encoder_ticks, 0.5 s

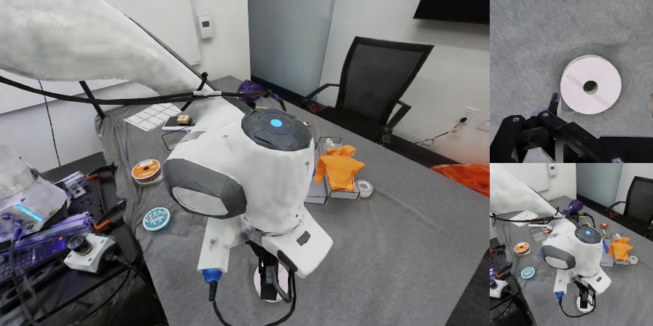R joints -52 42 1 -95 -1 137 -12, 425 -532 85, -1 0 -100, 65 76 0, 87. Camera 308 -656 537, 40 62 -68, 81 -58 -6
1455,2528,2059,968,2040,3610,1913,87

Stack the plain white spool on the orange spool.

1451,2583,2059,1011,2043,3625,1905,88
